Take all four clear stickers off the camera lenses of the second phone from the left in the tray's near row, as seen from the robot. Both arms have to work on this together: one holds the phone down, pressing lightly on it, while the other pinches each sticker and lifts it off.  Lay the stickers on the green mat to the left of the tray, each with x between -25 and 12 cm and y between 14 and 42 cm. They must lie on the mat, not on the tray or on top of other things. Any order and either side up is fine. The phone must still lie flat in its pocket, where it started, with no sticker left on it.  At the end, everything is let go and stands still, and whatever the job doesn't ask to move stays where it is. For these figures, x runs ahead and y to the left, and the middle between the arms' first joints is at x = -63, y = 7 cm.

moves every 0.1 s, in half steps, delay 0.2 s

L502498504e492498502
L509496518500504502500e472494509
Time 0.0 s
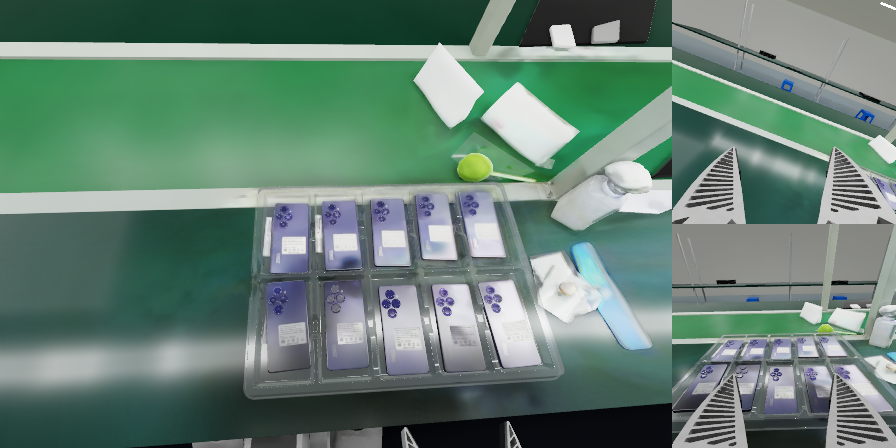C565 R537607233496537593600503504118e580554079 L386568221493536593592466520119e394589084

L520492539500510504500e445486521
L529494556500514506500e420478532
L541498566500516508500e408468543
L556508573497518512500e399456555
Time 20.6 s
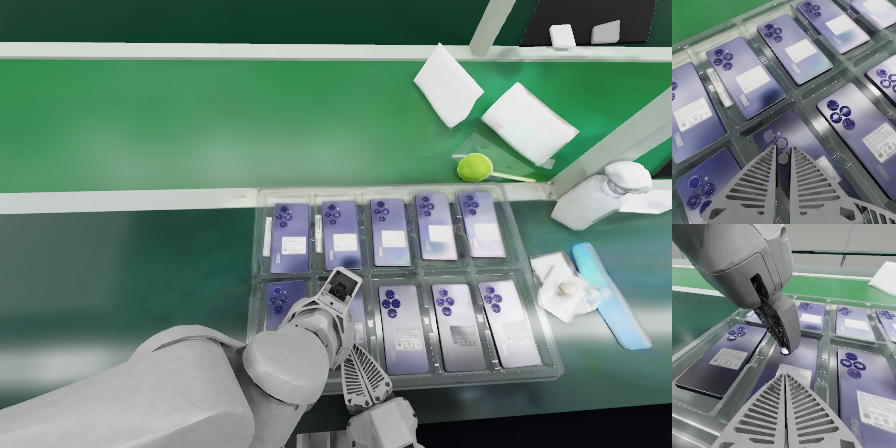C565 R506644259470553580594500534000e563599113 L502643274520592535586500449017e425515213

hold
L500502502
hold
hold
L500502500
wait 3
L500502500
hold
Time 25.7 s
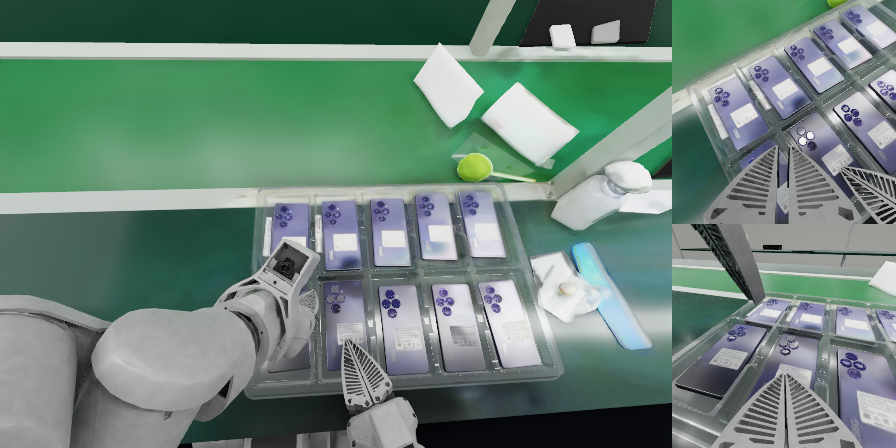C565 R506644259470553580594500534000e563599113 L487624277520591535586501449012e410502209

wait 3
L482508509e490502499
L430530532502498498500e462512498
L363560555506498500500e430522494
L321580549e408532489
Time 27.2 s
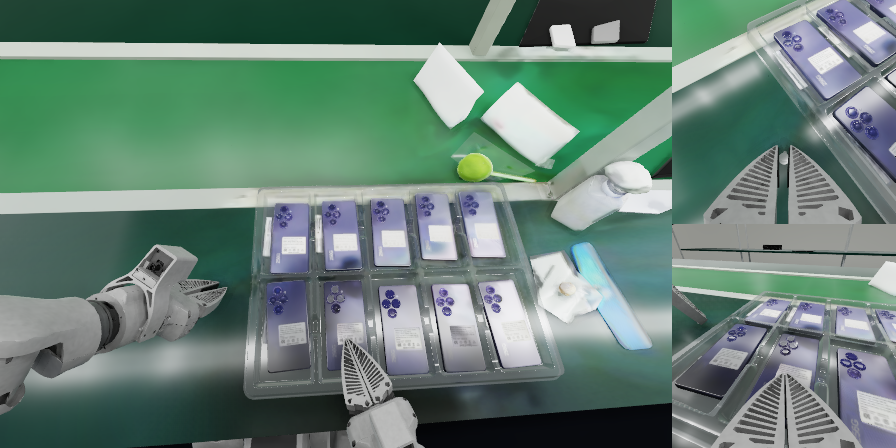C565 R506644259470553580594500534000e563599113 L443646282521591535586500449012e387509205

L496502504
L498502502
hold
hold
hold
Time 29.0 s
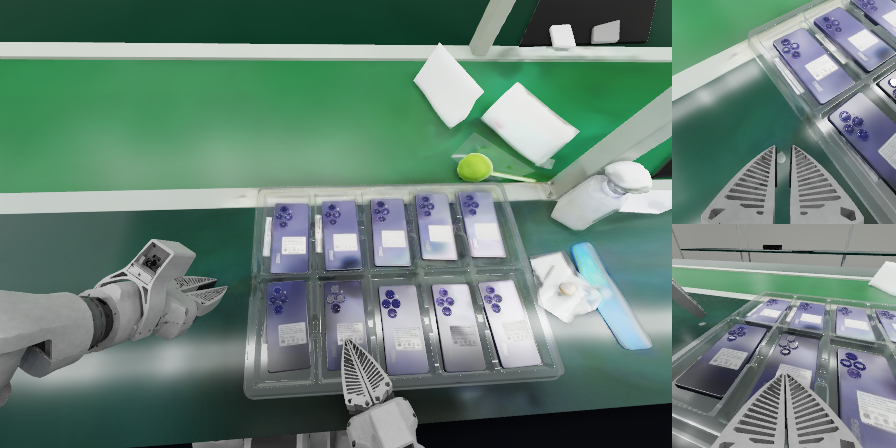C565 R506644259470553580594500534000e563599113 L446639282520592534586500449018e388506204

L550444499
L516480501
hold
hold
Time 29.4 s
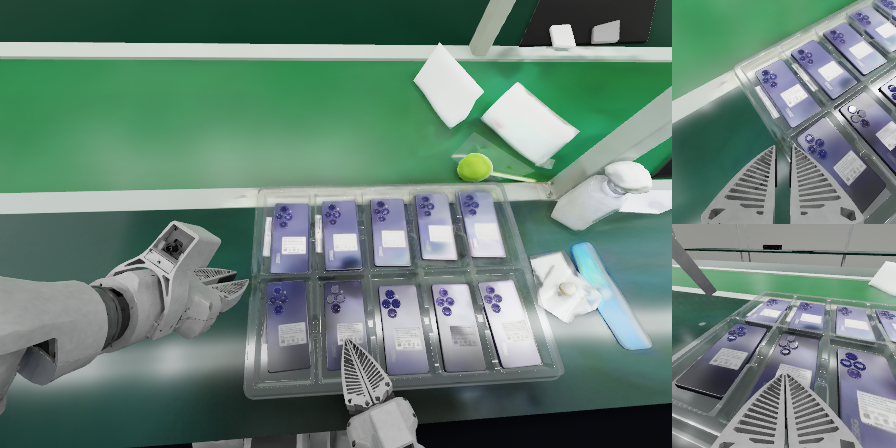C565 R506644259470553580594500534000e563599113 L458626282521591535586500448018e394499204

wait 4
L510504503e510504505
L538516510502500502500e535512518
L577530518e568526532
L619542516502500502500e598540537
L648552504e616552536
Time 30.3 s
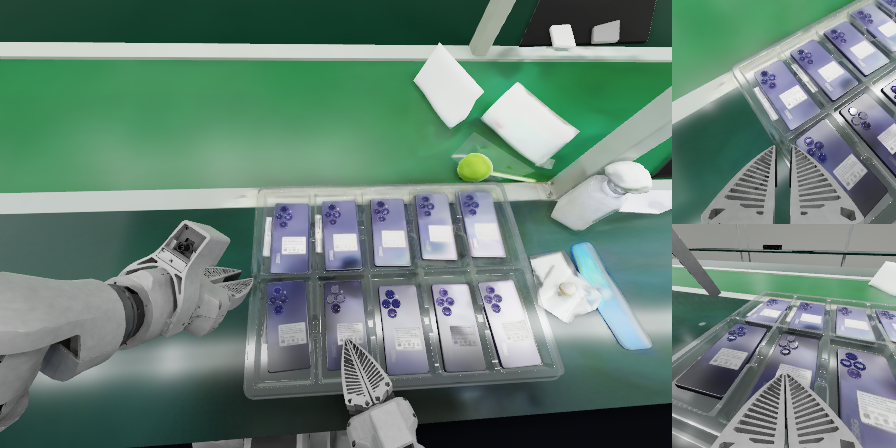C565 R506644259470553580594501534000e563599113 L459627283519592535586502449018e396499205

L665556485e621558526
L664554469498502496500e613556514
L640544461498502494500e592548505
L594528471e558532499
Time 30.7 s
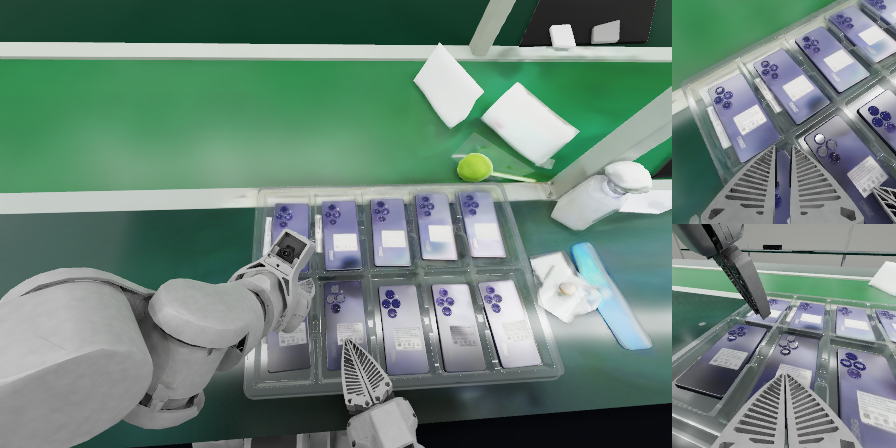C565 R506644259470553580594501534000e563599113 L489637284518592536586503449018e418509211

L543512486e526516499
L514502497
L506498502
L506498502
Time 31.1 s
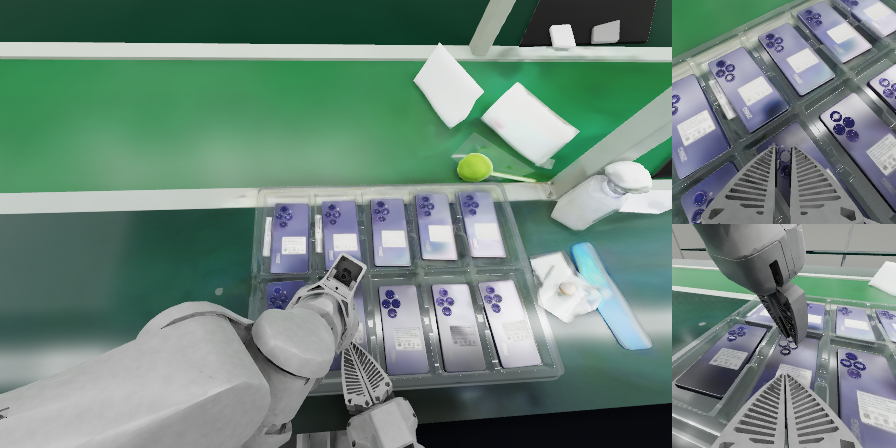C565 R506644259470553580594501534000e563599113 L503641279520592535586501448018e429514212

L506498502
L506498502
L504500502
hold
hold
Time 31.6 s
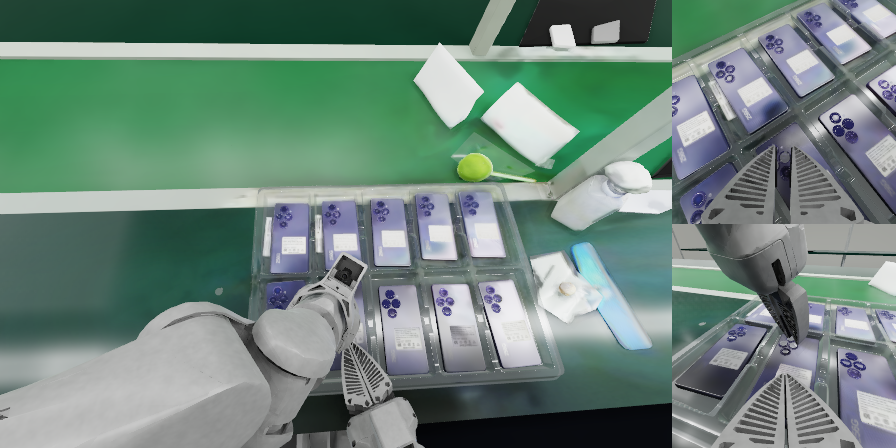C565 R506644259470553580594501534000e563599113 L504641279520591535586501448018e429514212

hold
L502502500
L502504500
L500506500
L498506500
L498506500
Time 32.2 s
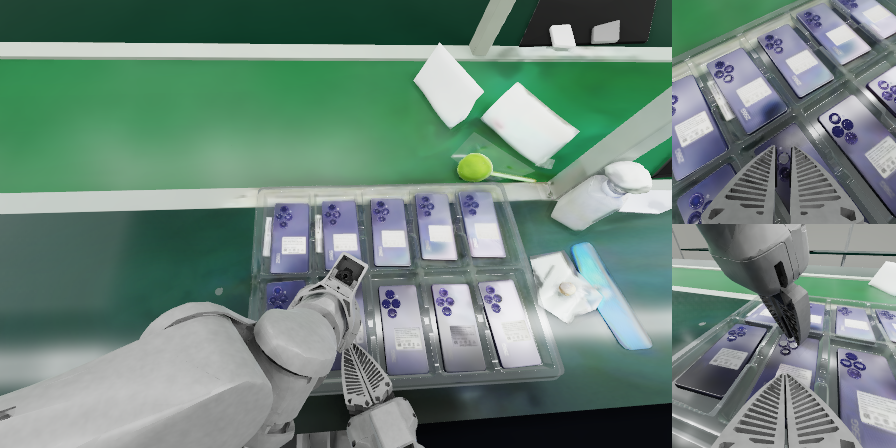C565 R506644259470553580594501534000e563599113 L504642279521591535586500449018e429515212

L498506502
L496506502
L496506502
L496506502
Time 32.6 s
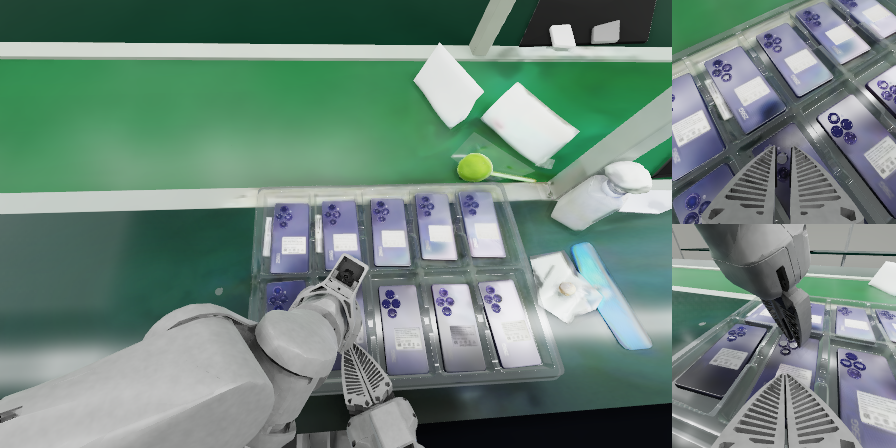C565 R506644259470553580594501534000e563599113 L505642279521591535586500449018e430515212

L496504504
L496504504
L494504504
L494504504
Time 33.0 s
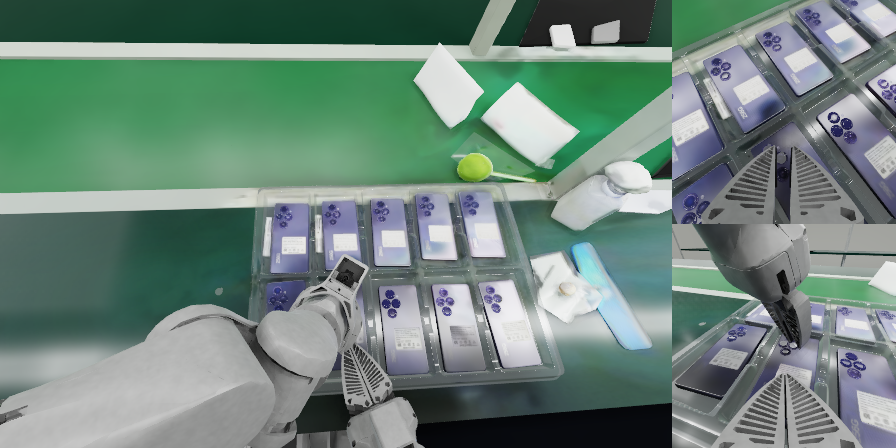C565 R506644259470553580594501534000e563599113 L505643279521591535586500449018e430515212

L498502502
L498502500
L498502500
L498504500
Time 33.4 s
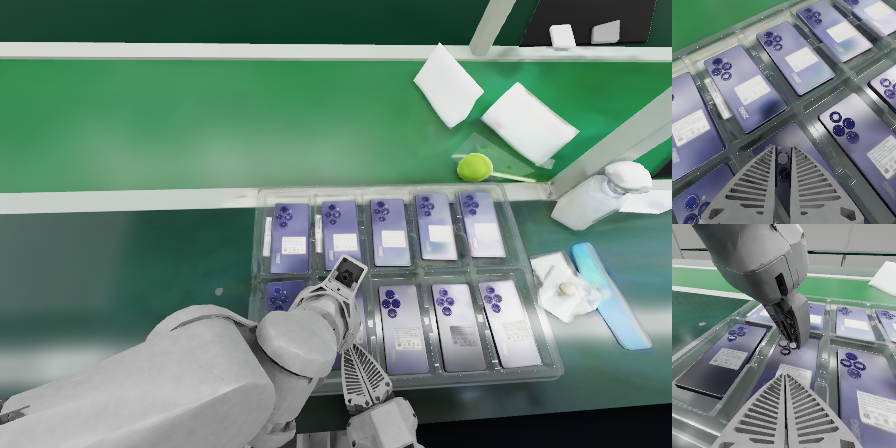C565 R506644259470553580594501534000e563599113 L504643279521591535586500449018e430516212

hold
hold
L500502502
hold
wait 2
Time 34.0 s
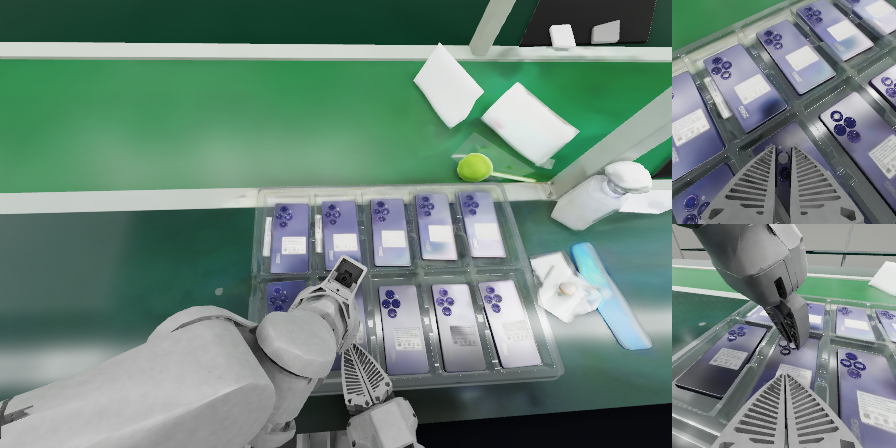C565 R506644259470553580594501534000e563599113 L504644279520591535586501449018e430516212

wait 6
L500500500498500500491
L500500500498500500491
L498502496
L498502496
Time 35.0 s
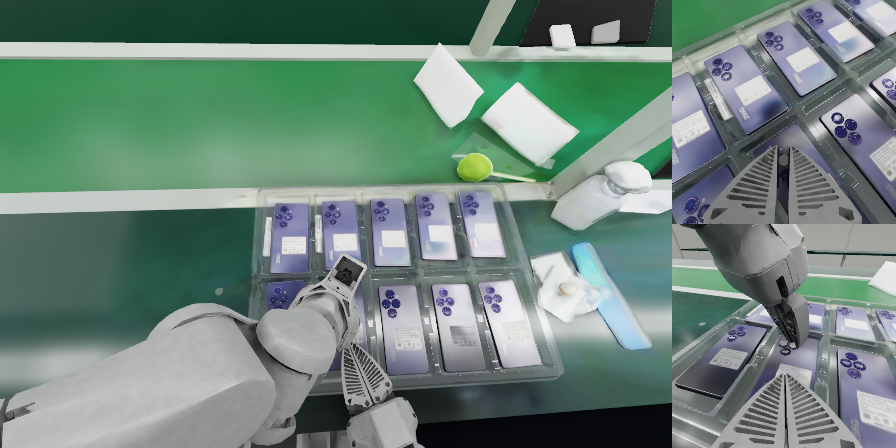C565 R506644259470553580594501534000e563599113 L504644280521591535586500449012e430516212

L498502496
L498502496
L500498496
L500496496
L500484496
L500474498
L476448497
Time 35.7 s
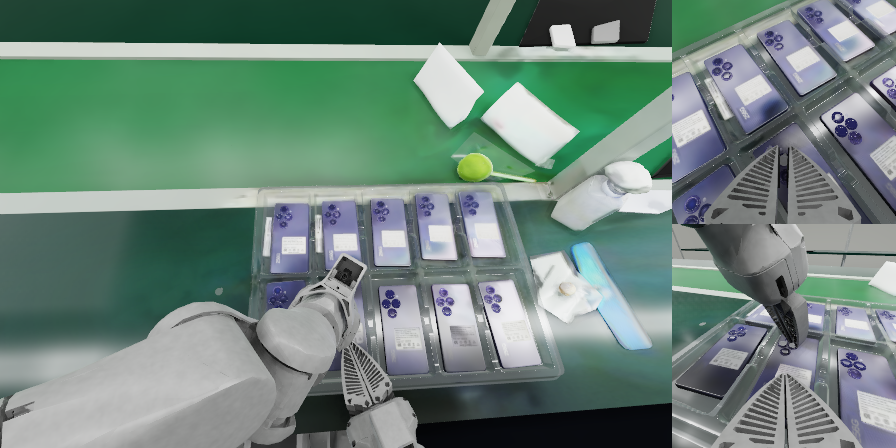C565 R506644259470553580594501535000e563599113 L504644280520591535586501449011e430516212

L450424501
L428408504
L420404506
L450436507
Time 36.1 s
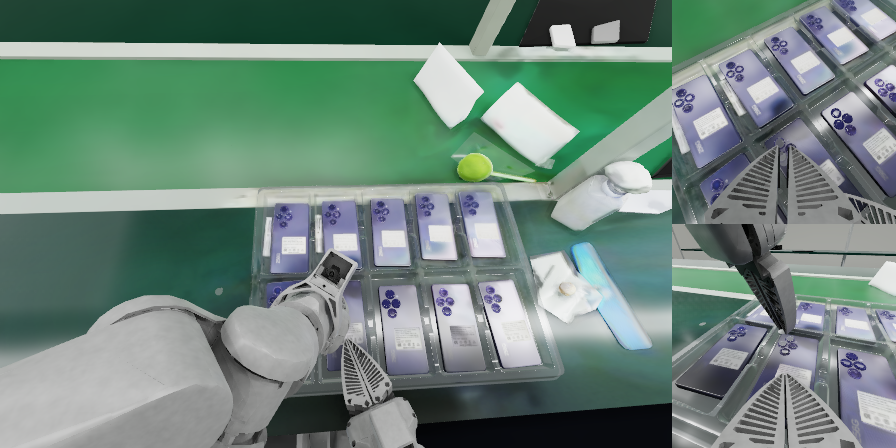C565 R506644259470553580594501535000e563599113 L500636278520592534585500448011e424510211

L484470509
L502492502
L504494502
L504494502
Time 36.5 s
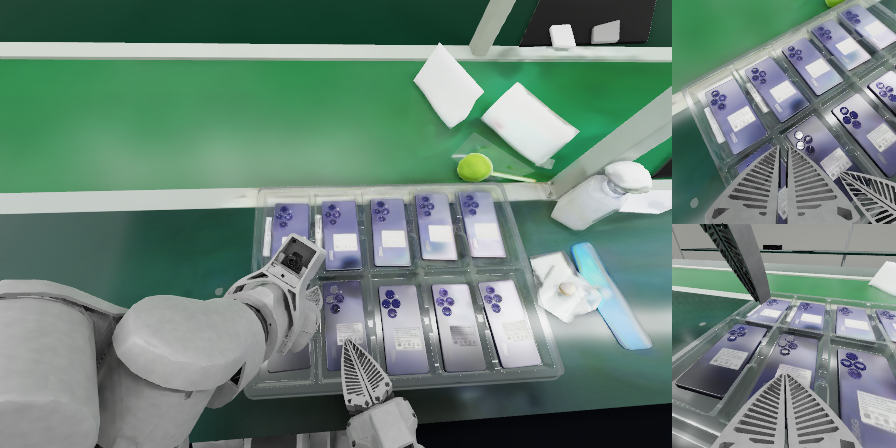C565 R506644259470553580594501535000e563599113 L489625278520592534586501448009e414501209

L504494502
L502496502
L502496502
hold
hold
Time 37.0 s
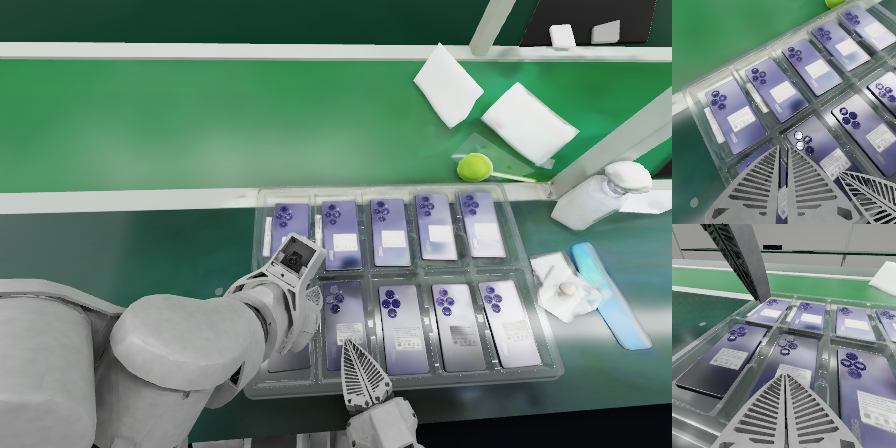C565 R506644259470553580594501535000e563599113 L489624278520592534586500448009e414501209

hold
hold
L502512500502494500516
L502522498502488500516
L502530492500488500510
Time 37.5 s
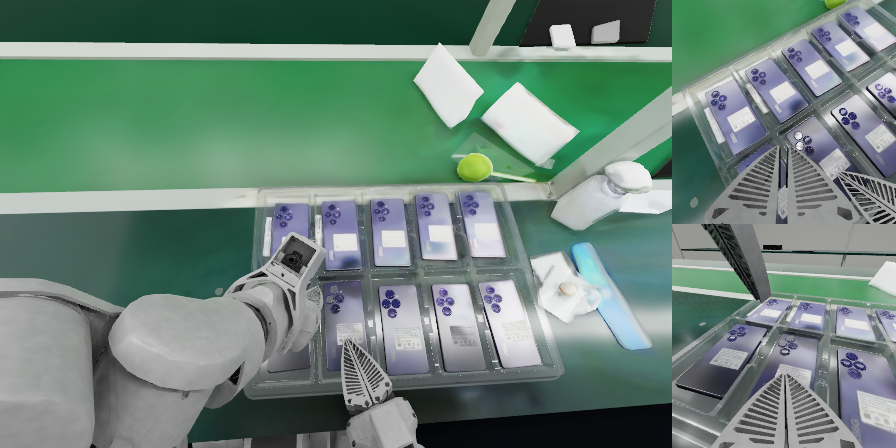C565 R506644259470553580594501535000e563599113 L489624278520592534586500448009e414501209

L501530490498490500500
L500528492498490502500
L500528492498490502500
L500524494500492502500
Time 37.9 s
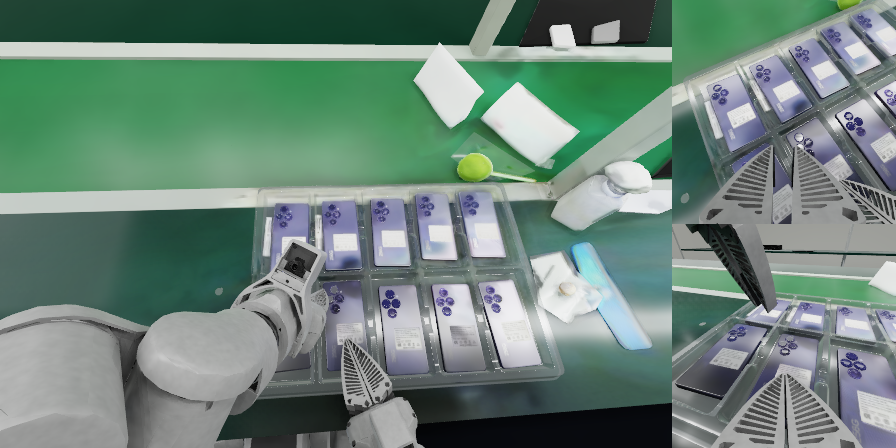C565 R506644259470553580594501535000e563599113 L490628278518591537590500456024e415504210

L498522496500492500500
L500522494500492500500
L498520494500492502500
L500520492e518500501
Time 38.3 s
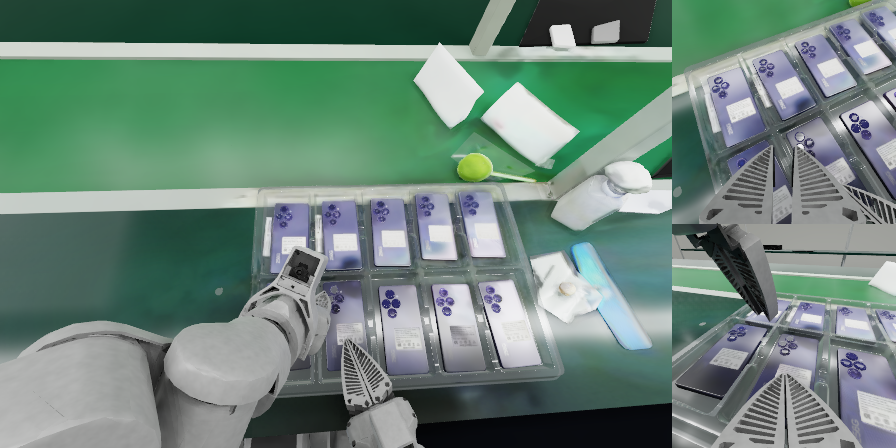C565 R506644259470553580594501535000e563599113 L490631278515591538593500462024e416506211

L500518492498496500500e518498499
L502510498500496500500
L502506500
L500510498500496502500
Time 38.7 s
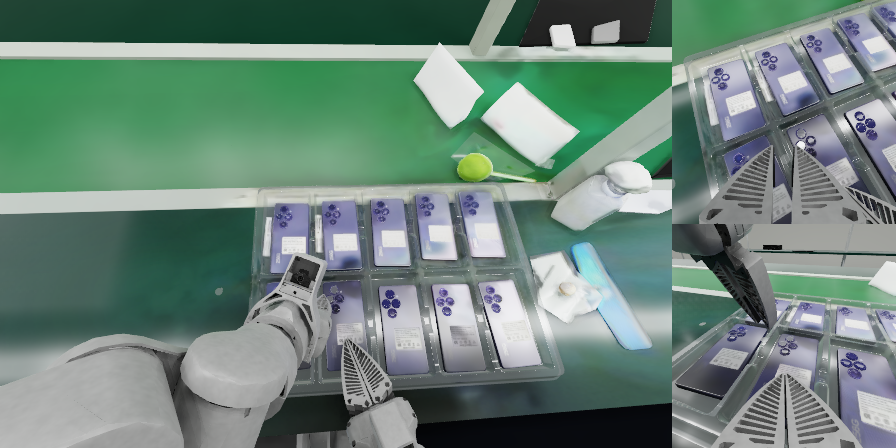C565 R506644259470553580594501535000e563599113 L490635277514591538594500466024e418507211

L498512496
L498512496500496500500
L498510496
L496512496500496502500e514496499
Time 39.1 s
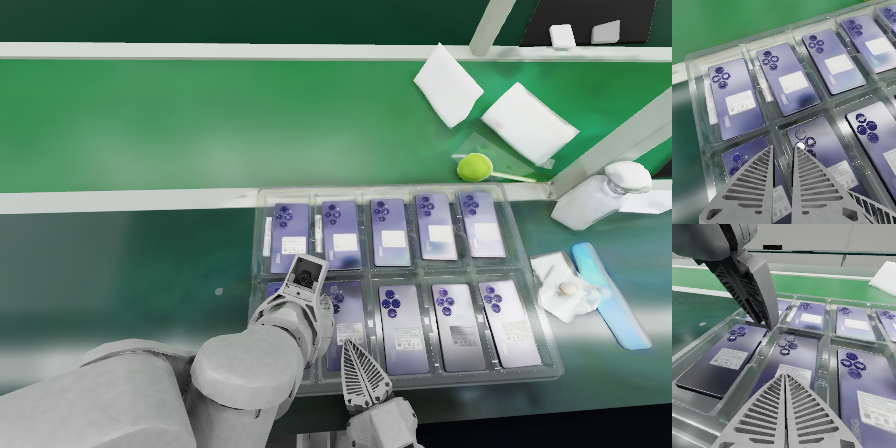C565 R506644259470553580594501535000e563599113 L491635277513591538595500468024e419507211

L496512498e516494497
L502504500
L500504500500498500500
L498506498
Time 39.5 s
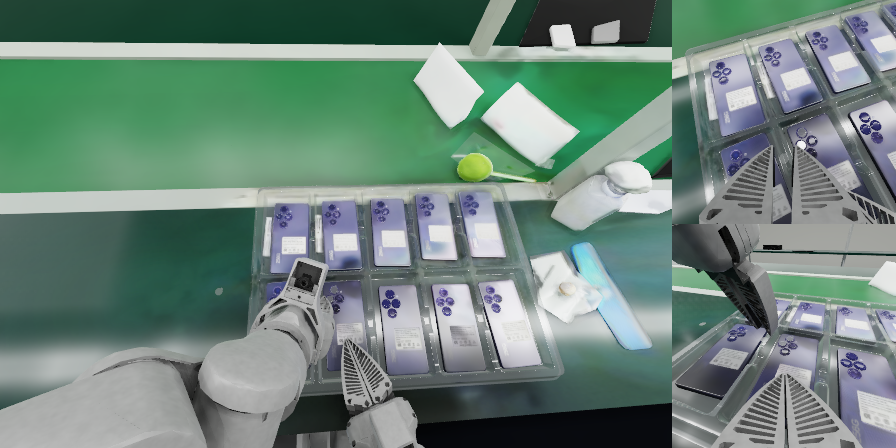C565 R506644259470553580594501535000e563599113 L491637277511591539596501470024e421507211

L498508498500496500500
L498510498
L500512494
L500510494498498502500
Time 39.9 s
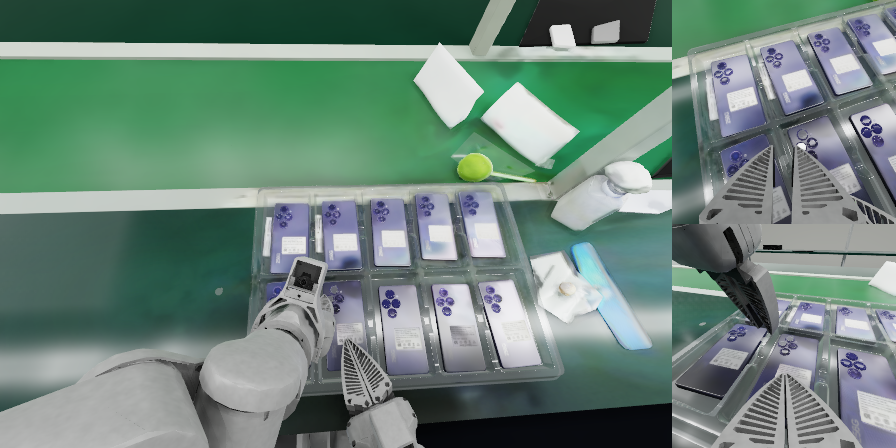C565 R506644259470553580594501535000e563599113 L491637277511591539596500472024e421507211

L498510496
L498508498
L498506496
L498506496
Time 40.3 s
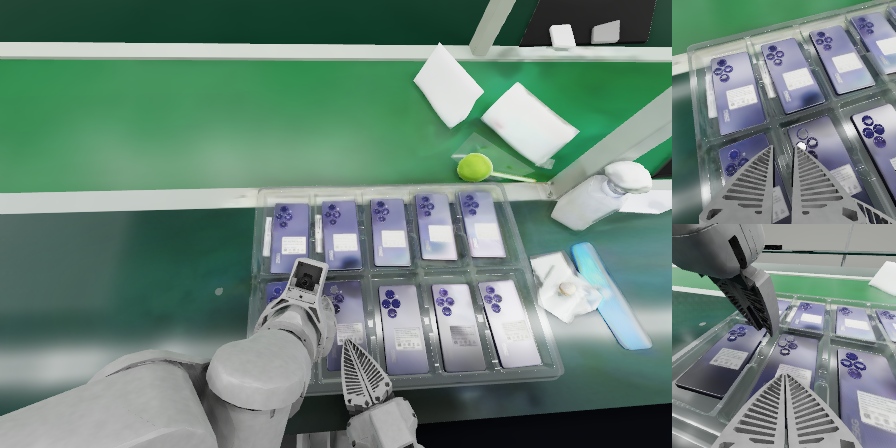C565 R506644259470553580594501535000e563599113 L491638277510591539597500474024e422508211

L498506496
L498504496
L498504496
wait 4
L500502500
L500504500
L502506500
L502504502
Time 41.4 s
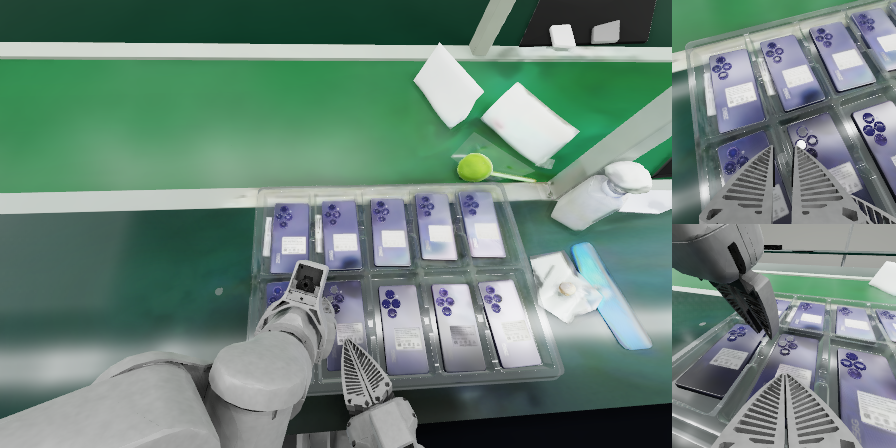C565 R506644259470553580594501535000e563599113 L491639276510592538596500474024e422509211

L502504504
L500504506
L500502506
L502500506
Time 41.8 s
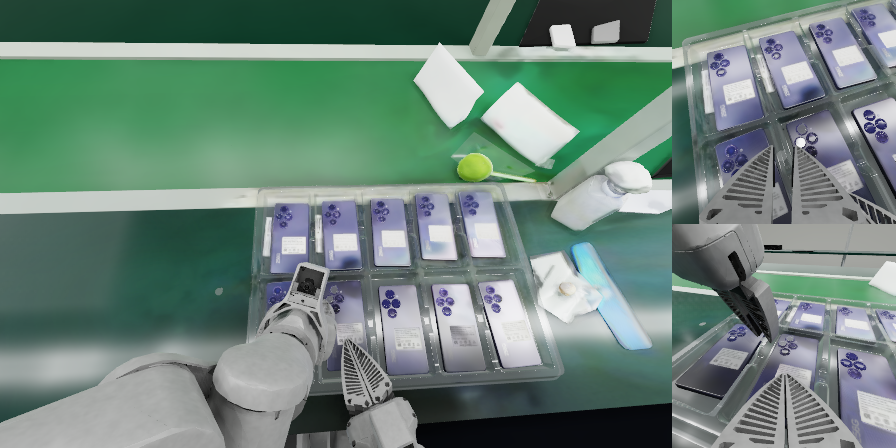C565 R506644259470553580594501535000e563599113 L491641275510592538596501473024e423509212

L502500506
L502500506
L502498508
L504498508e508494498
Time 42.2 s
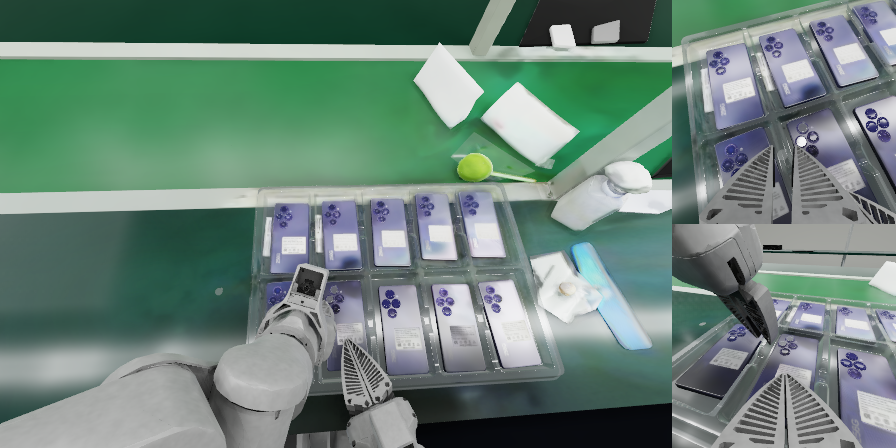C565 R506644259470553580594501535000e563599113 L491641275510592538596501473024e423510212

L502500506e508494498
L504496502
L500500500
hold
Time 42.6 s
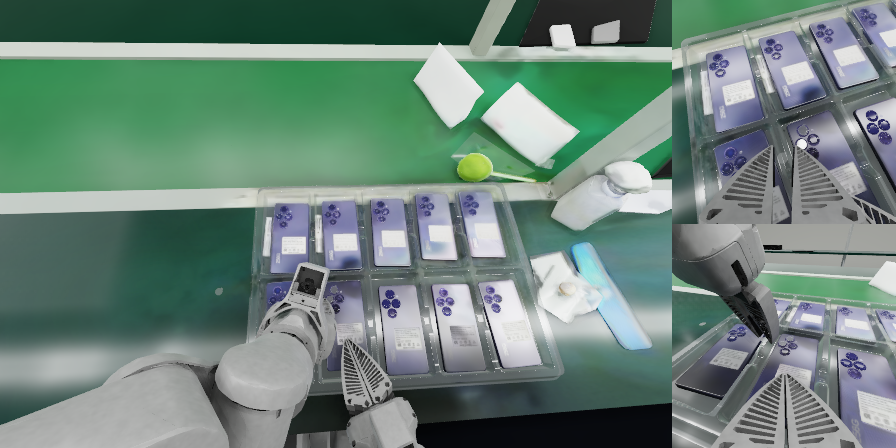C565 R506644259470553580594501535000e563599113 L491642276510592539596501473024e424509211

hold
L500502500
hold
L500504500
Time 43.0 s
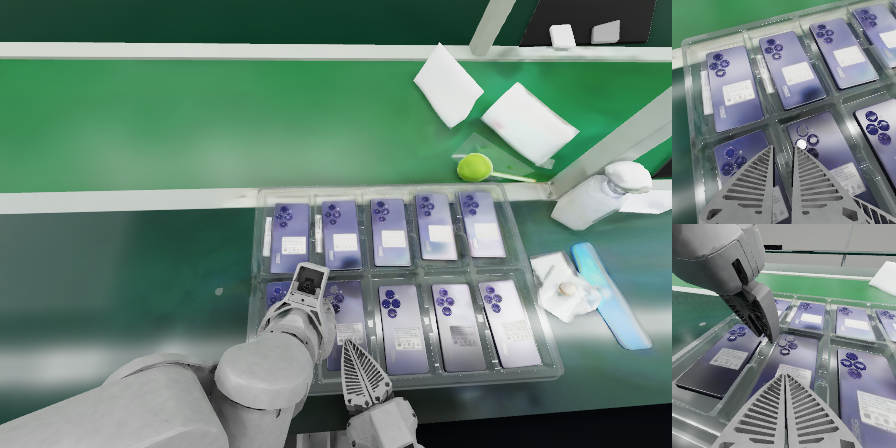C565 R506644259470553580594501535000e563599113 L491642276510592539596501474024e424509211

hold
hold
L500504498
L500504498
L500504498
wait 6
L500500500502500500485
L500500500502500500485
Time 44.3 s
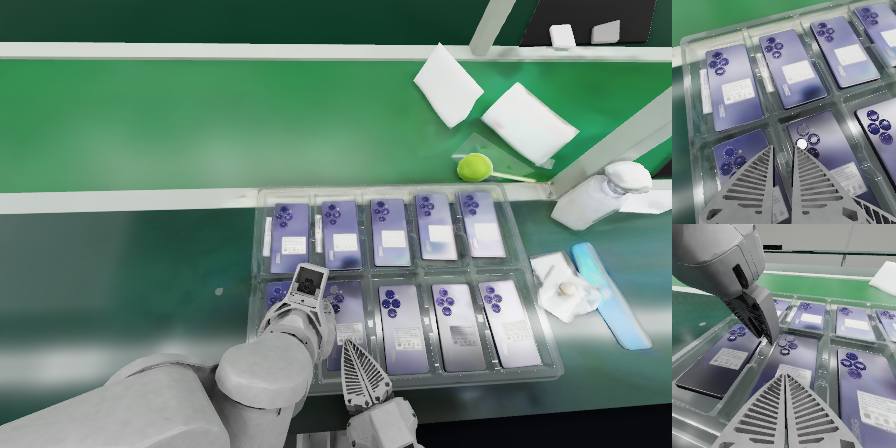C565 R506644259470553580594501535000e563599113 L491642276510592539596501474024e424510212

L498498502500500500493
L498498504
hold
hold
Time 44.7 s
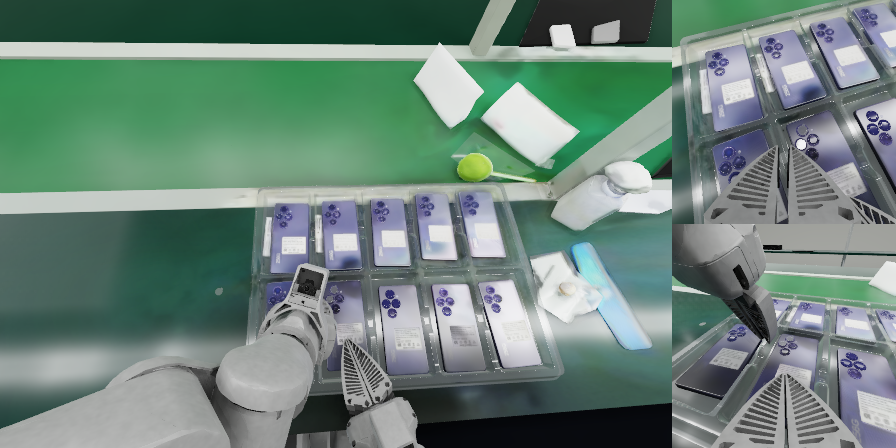C565 R506644259470553580594501535000e563599113 L491642276510592539596500474012e424510212

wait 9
L500498498
L500496498
L500492500
L498484502
L498476502
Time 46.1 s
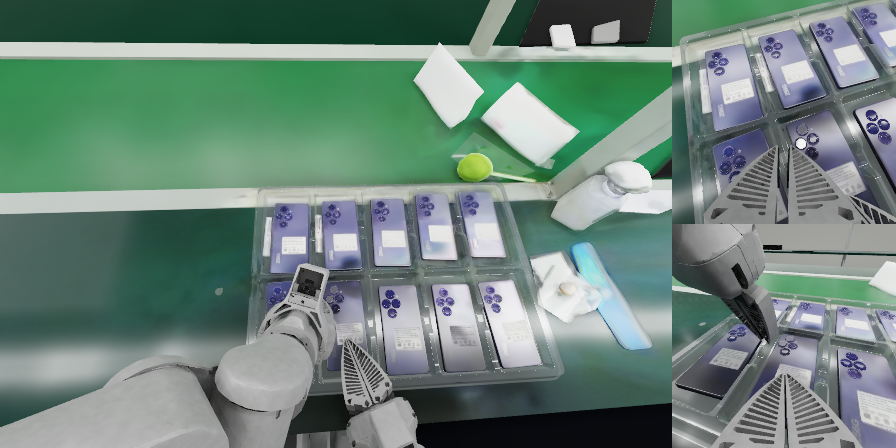C565 R506644259470553580594501535000e563599113 L491642276510592539596500473012e424509211

L472450501
L446428501
L424412504
L416408506
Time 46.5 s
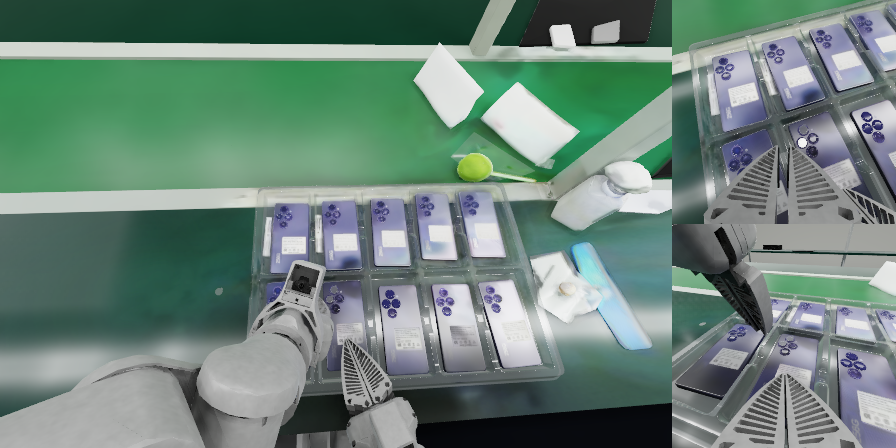C565 R506644259470553580594501535000e563599113 L488636275511592538596500473012e420505210

L446442505
L478476505
L496498498
hold
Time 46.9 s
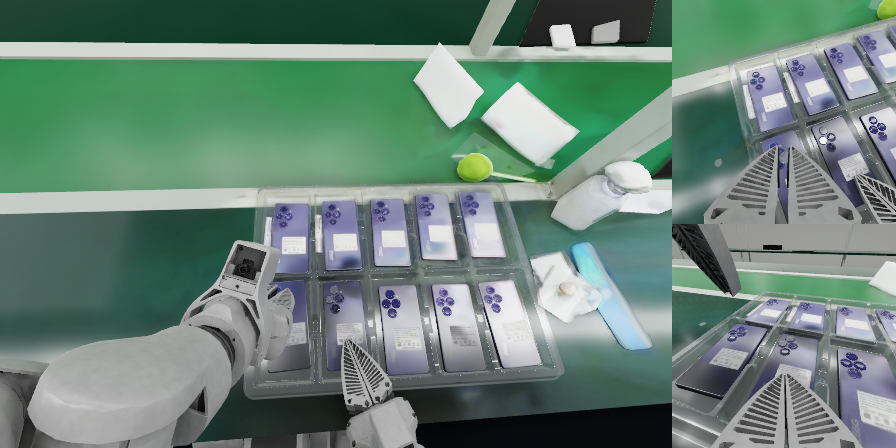C565 R506644259470553580594501535000e563599113 L477622276510591539596500473012e409495206

hold
hold
hold
hold
hold
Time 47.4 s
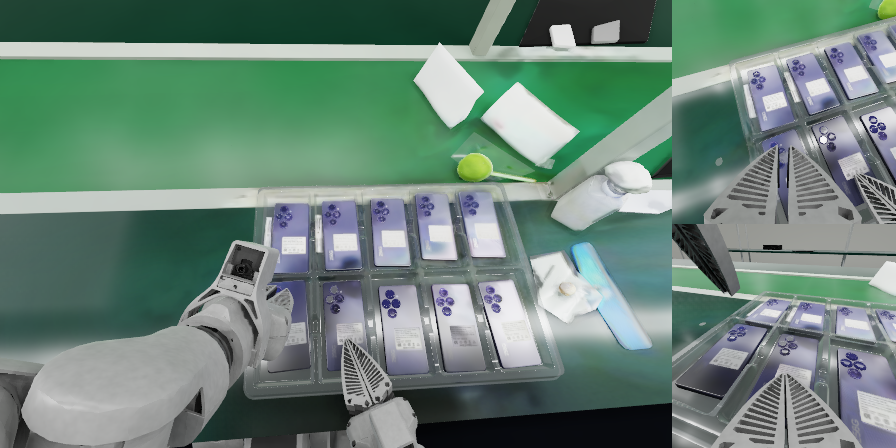C565 R506644259470553580594501535000e563599113 L476622276510592539596500474012e408495206

L492504508502500500500e496502500
L471518523504506498500e484508501
L442536539508514498500e466514500
L414554538508520500500e452520499
L399568519504524500500e444524497
L392578492498524500500e440526493
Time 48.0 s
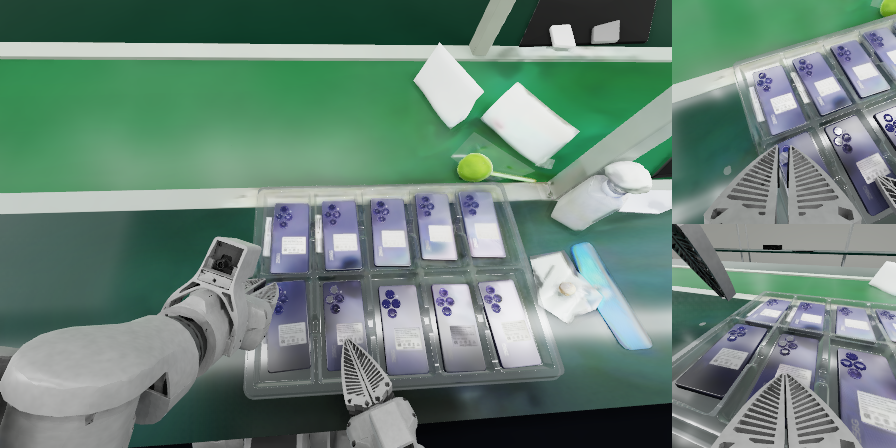C565 R506644259470553580594501535000e563599113 L468628281514590541594501467012e404496206

L397576471496522502500e444524491
L416564462494520502500e456520492
L447540471494514502500e472514495
L477516489e488506497
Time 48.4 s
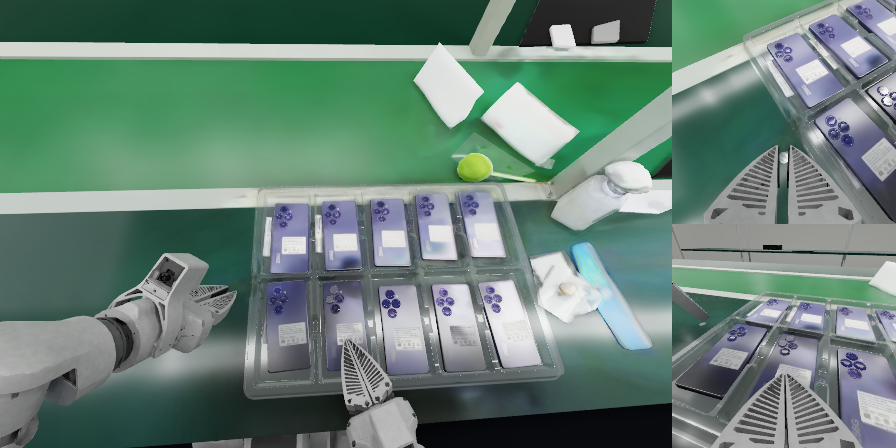C565 R506644259470553580594501535000e563599113 L448643278519591537588501452012e394501205

L492504500
hold
hold
hold
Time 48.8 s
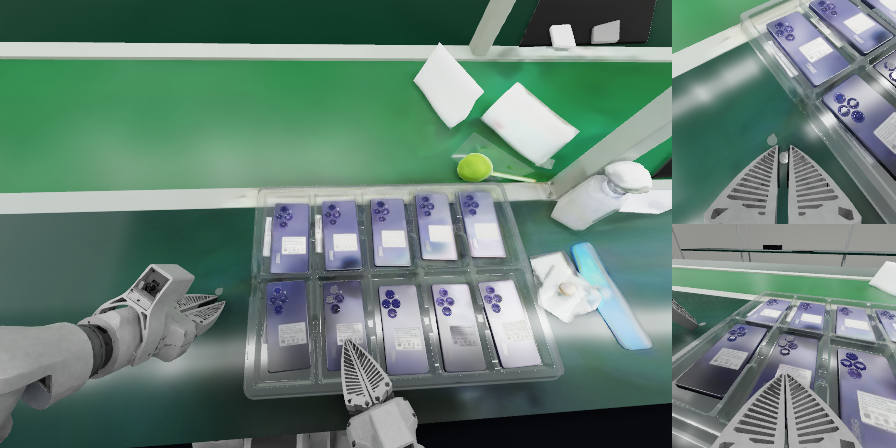C565 R506644259470553580594501535000e563599113 L444646275521592534586500449012e391502204

hold
hold
hold
hold
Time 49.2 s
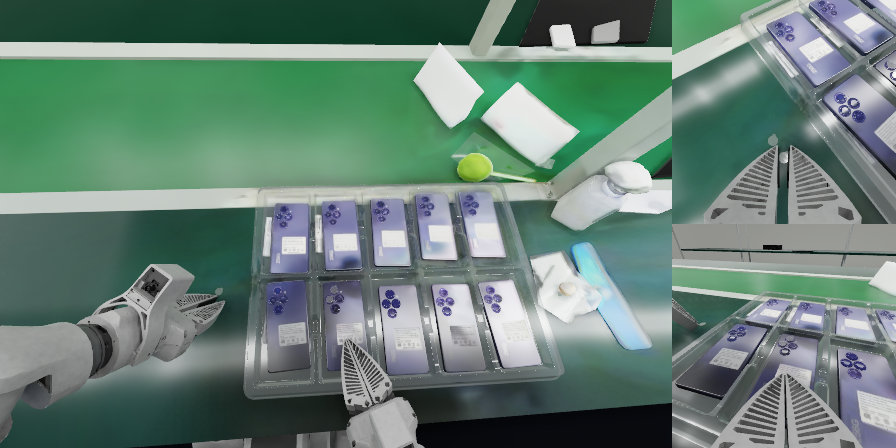C565 R506644259470553580594501535000e563599113 L443646276520592535586500448012e391502204

L500500500500500500507
L500500500500500500506
L500500500500500500505
hold
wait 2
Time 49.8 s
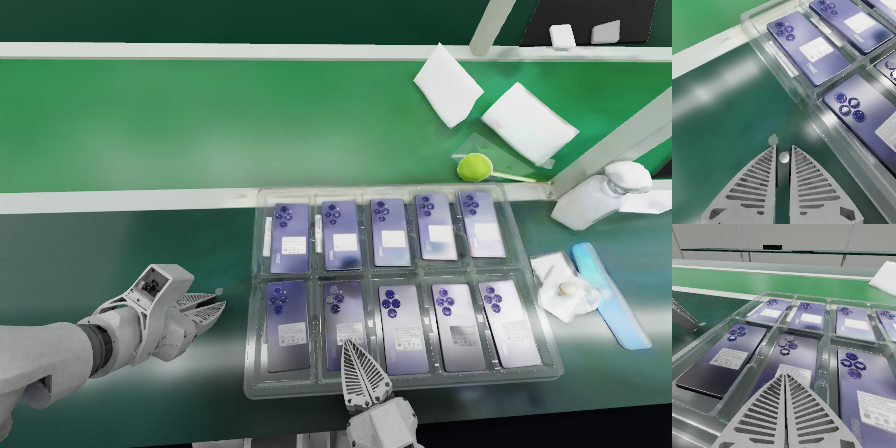C565 R506644259470553580594501535000e563599113 L443646276520592535586500448017e391502204

L500486500
L500472500
L528444503
L558424505
L578412506
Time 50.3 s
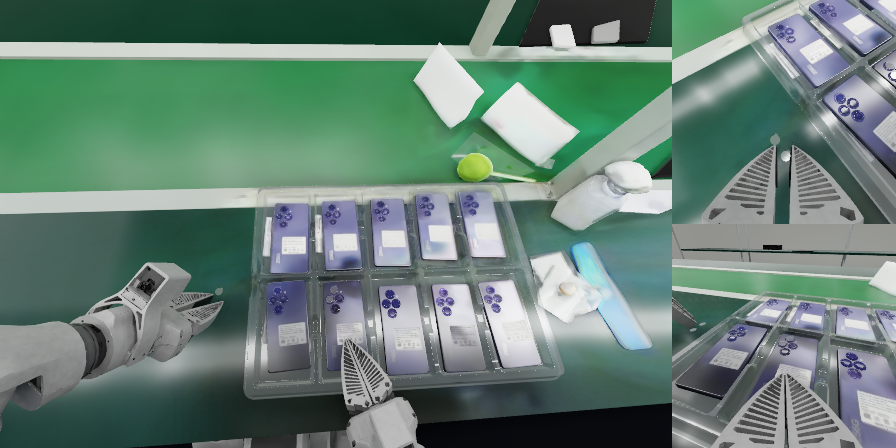C565 R506644259470553580594501535000e563599113 L443643276520592534585501448017e392500203

L582412504
L552444503
L518478503
L502496500
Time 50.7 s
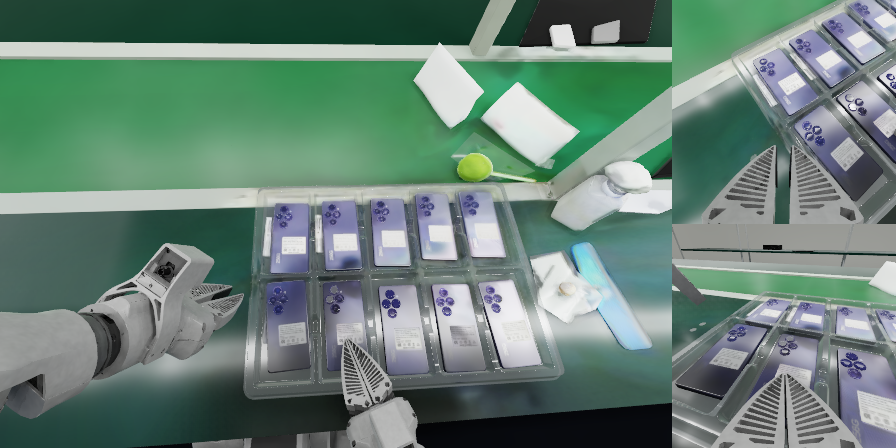C565 R506644259470553580594501535000e563599113 L457628276521592534586500448017e397492202

L504498498
L504498498
L504498498
L504498498
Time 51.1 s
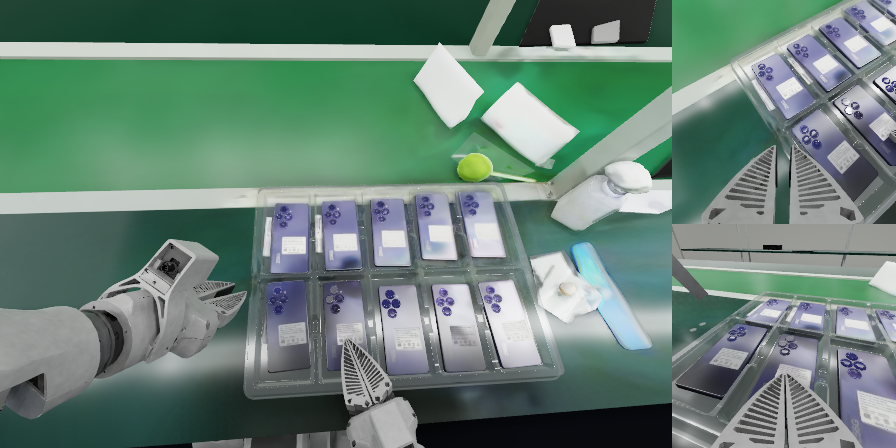C565 R506644259470553580594501535000e563599113 L457626277520592535585501448017e398491202

hold
hold
hold
hold
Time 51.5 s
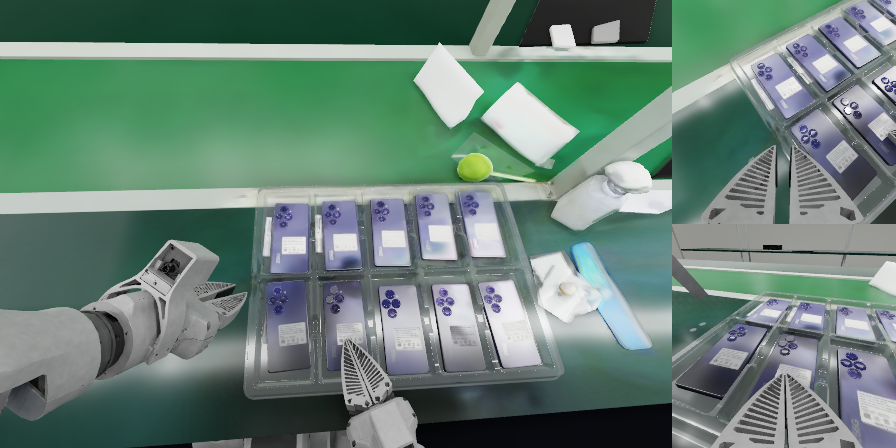C565 R506644259470553580594501535000e563599113 L458626276520592534585501448017e399491202

L514506509e514506507
L547522524502498502500e549522525
L598546535502498504500e594546541
L649566524e628568545
L676574497e636580535
L672568473498504498500e619574518
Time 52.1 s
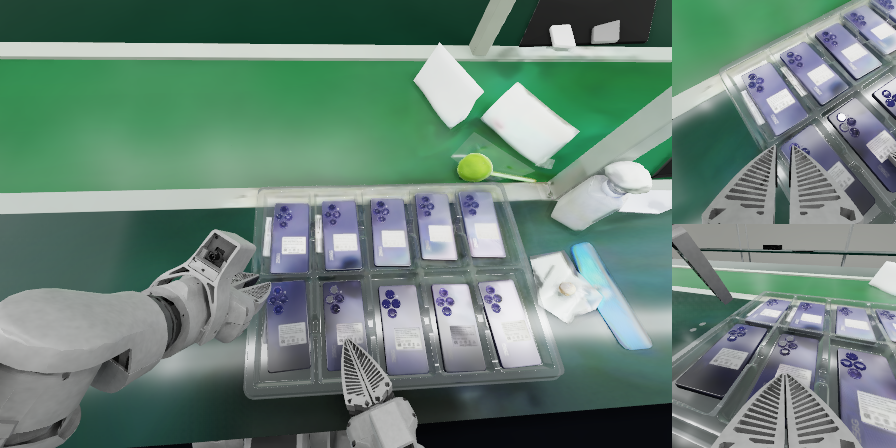C565 R506644259470553580594501535000e563599113 L467629282519591536586502450017e407494206

L622552468496504496500e580552506
L555526481e536526502
L514510495
hold
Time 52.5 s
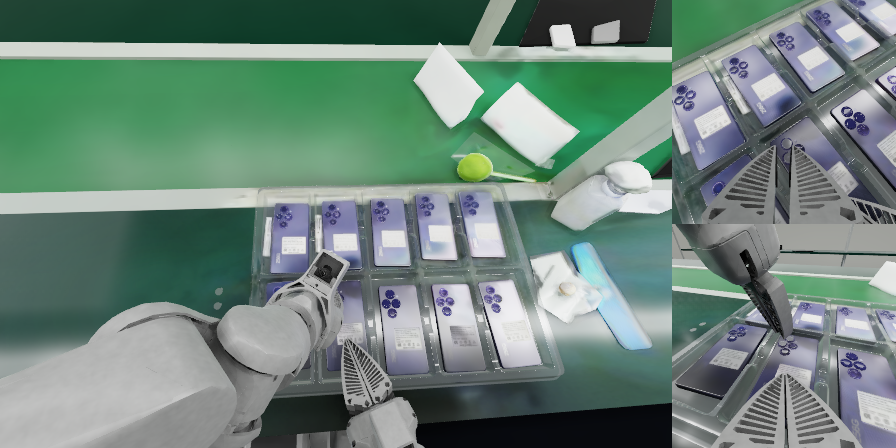C565 R506644259470553580594501535000e563599113 L497640280520591535586501448017e429507210

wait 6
L500502500
L500504500
L498504500
L498506500
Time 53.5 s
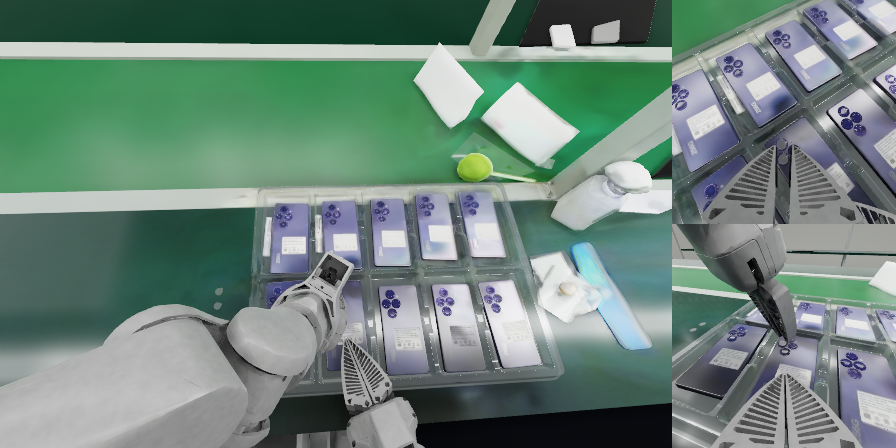C565 R506644259470553580594501535000e563599113 L499641279520592534586500448017e431509210

L498506500
L496506500
L496506502
L496504504
